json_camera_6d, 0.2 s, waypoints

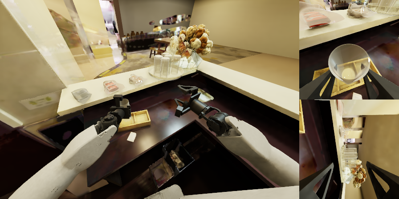R 150 -30 466, -55 -55 62, 0 -75 -66, 88. L -163 54 573, 2 -26 97, 100 0 -2, 63. Base. Head -17 42. Camera 618, 0 -75 -67
{"right": {"position": [0.150, -0.030, 0.466], "rotation": [-0.834, 0.365, -0.413, 0.000, -0.749, -0.662], "gripper": 0.088}, "left": {"position": [-0.163, 0.054, 0.573], "rotation": [-0.010, -0.966, -0.259, 1.000, -0.004, -0.022], "gripper": 0.063}, "base": [0.000, 0.000, 0.000], "head": [-0.300, 0.730]}

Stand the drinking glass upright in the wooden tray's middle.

{"right": {"position": [0.150, -0.030, 0.466], "rotation": [-0.834, 0.365, -0.413, 0.000, -0.749, -0.662], "gripper": 0.088}, "left": {"position": [-0.164, 0.049, 0.576], "rotation": [-0.005, -0.965, -0.263, 1.000, -0.002, -0.012], "gripper": 0.022}, "base": [0.000, 0.000, 0.000], "head": [-0.299, 0.730]}
